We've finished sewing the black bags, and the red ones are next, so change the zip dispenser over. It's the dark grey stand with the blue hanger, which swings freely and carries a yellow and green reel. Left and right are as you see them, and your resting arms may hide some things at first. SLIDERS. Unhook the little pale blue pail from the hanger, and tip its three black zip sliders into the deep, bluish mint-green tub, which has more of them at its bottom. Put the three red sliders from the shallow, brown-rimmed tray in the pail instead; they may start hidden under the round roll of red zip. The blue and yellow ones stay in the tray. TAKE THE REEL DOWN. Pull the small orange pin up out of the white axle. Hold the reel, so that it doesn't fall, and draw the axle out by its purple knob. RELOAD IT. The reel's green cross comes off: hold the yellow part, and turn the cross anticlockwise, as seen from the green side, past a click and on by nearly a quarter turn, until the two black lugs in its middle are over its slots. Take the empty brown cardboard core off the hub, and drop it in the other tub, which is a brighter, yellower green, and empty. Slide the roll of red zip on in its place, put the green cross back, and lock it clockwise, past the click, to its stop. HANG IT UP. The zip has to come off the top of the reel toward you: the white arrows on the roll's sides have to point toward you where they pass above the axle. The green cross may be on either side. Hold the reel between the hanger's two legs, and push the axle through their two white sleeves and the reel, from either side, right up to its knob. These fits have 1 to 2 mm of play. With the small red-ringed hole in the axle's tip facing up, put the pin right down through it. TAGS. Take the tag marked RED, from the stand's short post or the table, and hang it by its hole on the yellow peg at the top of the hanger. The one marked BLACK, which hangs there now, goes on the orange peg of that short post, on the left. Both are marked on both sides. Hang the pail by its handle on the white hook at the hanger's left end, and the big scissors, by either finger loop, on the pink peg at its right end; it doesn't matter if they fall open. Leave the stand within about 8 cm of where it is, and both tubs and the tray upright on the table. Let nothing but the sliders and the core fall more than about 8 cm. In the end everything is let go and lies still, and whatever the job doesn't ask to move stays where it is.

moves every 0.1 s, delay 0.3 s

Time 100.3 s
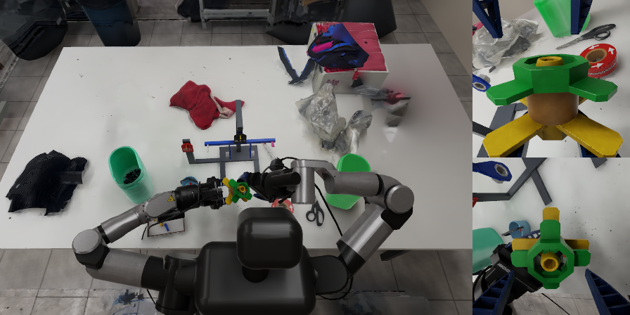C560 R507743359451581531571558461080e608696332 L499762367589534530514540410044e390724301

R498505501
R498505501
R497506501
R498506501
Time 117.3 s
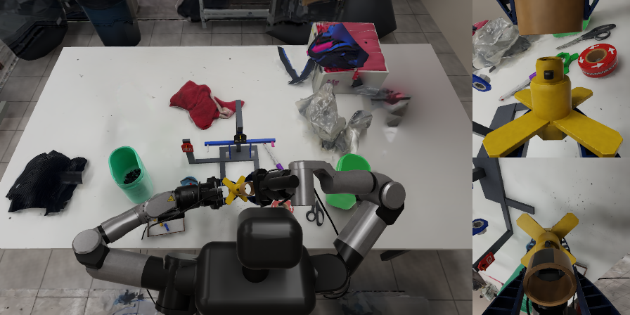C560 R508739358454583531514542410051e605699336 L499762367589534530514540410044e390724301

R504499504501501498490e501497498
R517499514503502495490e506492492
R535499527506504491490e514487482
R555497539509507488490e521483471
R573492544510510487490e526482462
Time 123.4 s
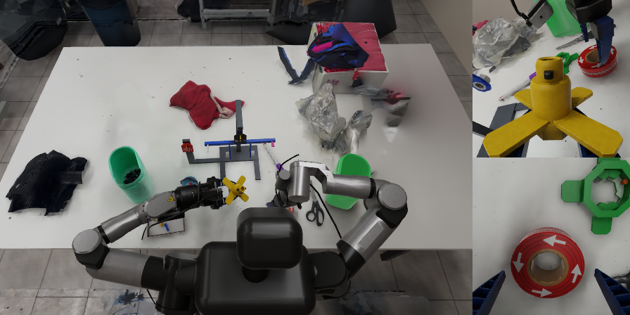C560 R547781355497599510597500526102e611707334 L499762367589534530514540410044e390724301

R498505499
R498509498
R499514498
R500515499
R500516498
R500511498
R501510498
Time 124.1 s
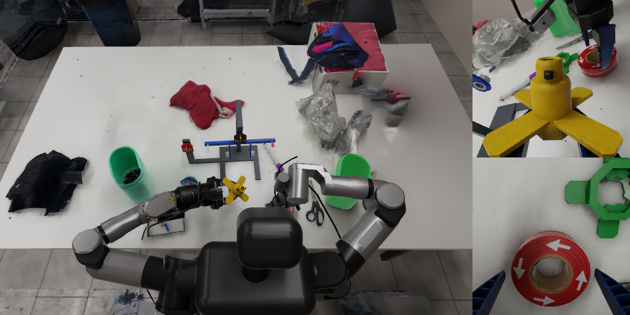C560 R546784355496599511597501526102e611709334 L499762367589534530514540410044e390724301

R501511500
R501508499500500500474
R500503498500500500474
R500501499500500500484
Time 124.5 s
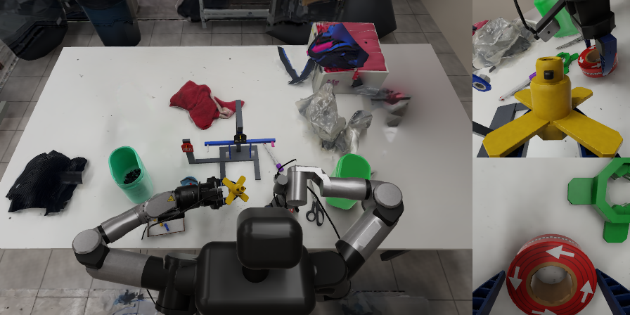C560 R546789355496599511596501526102e611711335 L499762367589534530514540410044e390724301

R501501499500500500484
R501501499500500500484
R501488499
R500476499
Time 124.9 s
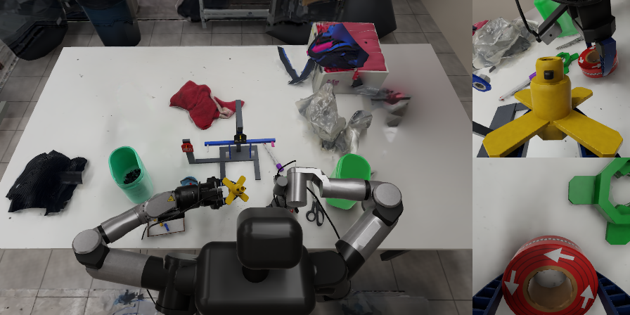C560 R546790355496599511596501526092e611711335 L499762367589534530514540410044e390724301

R499467504
R500466504
R500479504
R500491504
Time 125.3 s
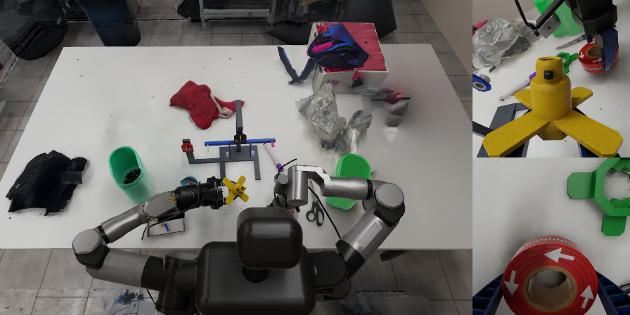C560 R547784354497599510596501526092e611709334 L499762367589534530514540410044e390724301

R500498502
R500498502
R500498502
R500498502
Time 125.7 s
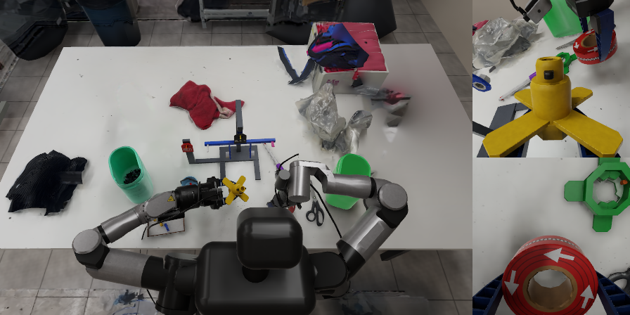C560 R546778354496599511597501526092e611706333 L499762367589534530514540410044e390724301

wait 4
R496491497502500503490
R491482494504500507490
R483470492508500511490
R478463491510499514490
R470460497511499515490
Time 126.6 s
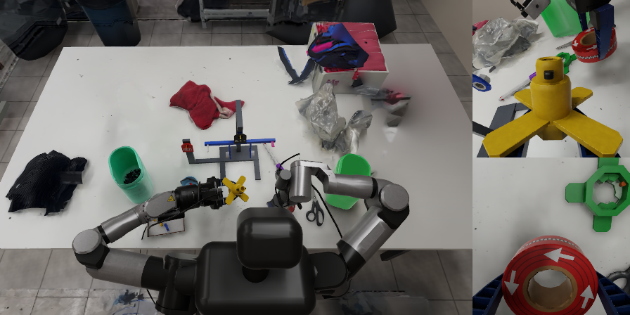C560 R545775354493599512596503526092e612705332 L499762367589534530514540410044e390724301

R466461502510500515490
R461462505510499514490
R460463508510499513490
R457466512509499512490
